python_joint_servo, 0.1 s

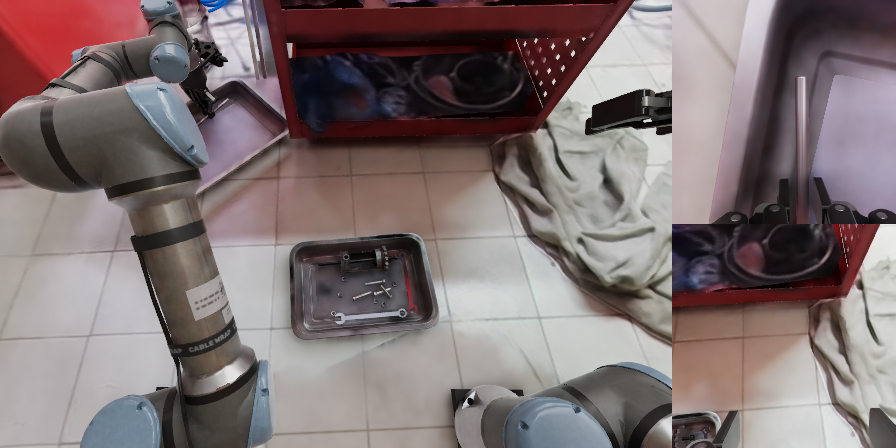R joints -73 -54 -112 -77 81 16, 376 -366 435, 48 -2 -88, -2 -100 1, 87. L joints -74 -144 -58 -68 90 51, 811 394 18, 0 0 -100, -58 -81 0, 20. Camera 75 2 768, 44 1 -90, 0 -100 -1
right.servo_j([-1.269, -0.935, -1.948, -1.348, 1.414, 0.274])
right.gripper.move(0.087)
left.servo_j([-1.287, -2.511, -1.011, -1.195, 1.572, 0.893])
left.gripper.move(0.020)

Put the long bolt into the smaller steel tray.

left.gripper.move(0.018)
